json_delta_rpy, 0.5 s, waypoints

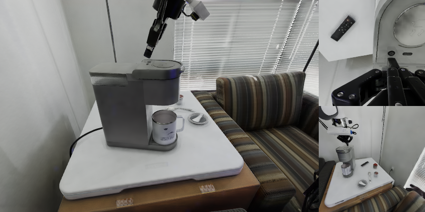R 712 168 331, 33 27 -90, -65 76 -1, 0. Camera 323 472 432, 64 -57 -51, -67 -74 -1

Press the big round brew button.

{"arm": {"position": {"x": -53.7, "y": -11.0, "z": 6.0}, "rotation": {"roll": 0.4, "pitch": 0.8, "yaw": 0.0}}}
